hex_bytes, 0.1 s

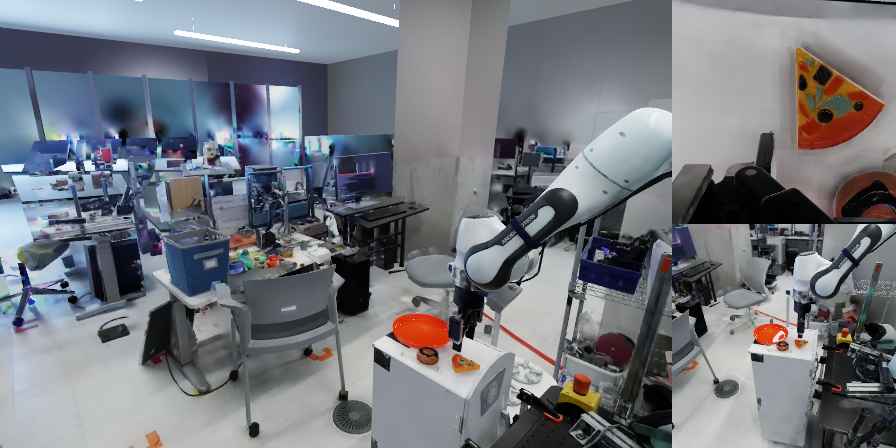R 332 555 839, -1 100 1, -68 0 -73, 73. Camera 626, 0 27 96, 100 0 0

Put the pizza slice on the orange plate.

80180880A8008008002A5
